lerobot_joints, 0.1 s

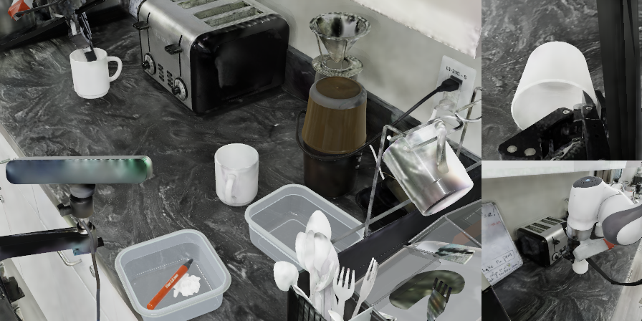R joints 13 11 9 -129 -25 145 65, 541 185 105, 20 -14 -97, 44 90 -4, 7. Camera 91 -1063 761, 45 66 -59, 83 -56 0
{"j1.pos": 13.4, "j2.pos": 10.7, "j3.pos": 8.5, "j4.pos": -128.9, "j5.pos": -24.7, "j6.pos": 144.6, "j7.pos": 65.4, "grip.pos": 8}

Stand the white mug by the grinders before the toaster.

{"j1.pos": 15.4, "j2.pos": 13.3, "j3.pos": 7.5, "j4.pos": -125.4, "j5.pos": -28.1, "j6.pos": 143.2, "j7.pos": 71.3, "grip.pos": 0}
